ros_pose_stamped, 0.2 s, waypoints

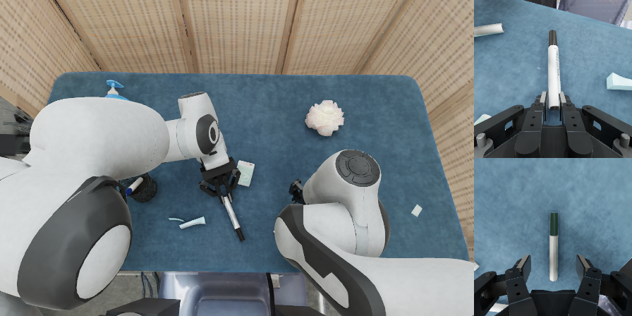R 350 -203 110, -1 2 -100, -77 -64 0, 56. L 395 15 26, -59 -27 -76, -42 91 0, 14. Camera 201 -21 832, 37 1 -93, 5 -100 1
right_pose: {position: {x: 0.3503, y: -0.2031, z: 0.1099}, orientation: {x: -0.905, y: 0.425, z: 0.010, w: 0.004}}
right_gripper: {position: 0.0561}
left_pose: {position: {x: 0.3946, y: 0.0150, z: 0.0257}, orientation: {x: 0.200, y: -0.916, z: 0.074, w: 0.339}}
left_gripper: {position: 0.0138}

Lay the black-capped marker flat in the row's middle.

right_pose: {position: {x: 0.3501, y: -0.2028, z: 0.1095}, orientation: {x: -0.905, y: 0.426, z: 0.011, w: 0.004}}
right_gripper: {position: 0.0557}
left_pose: {position: {x: 0.3934, y: 0.0158, z: 0.0253}, orientation: {x: 0.202, y: -0.918, z: 0.070, w: 0.335}}
left_gripper: {position: 0.0539}
